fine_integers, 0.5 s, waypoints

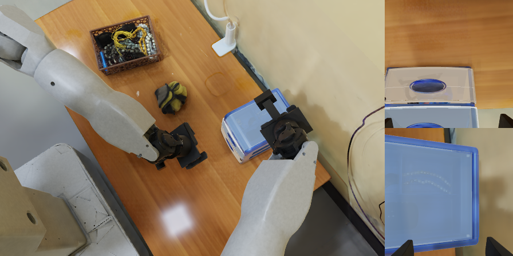R 707 -153 252, 39 42 -82, 92 -11 38, 49. L 512 -57 122, 51 -6 -86, 13 99 1, 70. Camera 376 -255 1089, 15 25 -96, 82 -58 -2
70656,-15283,25202,-21233,-20762,-9389,4884,51229,-5746,12165,1761,26011,-409,6988

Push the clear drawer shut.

done
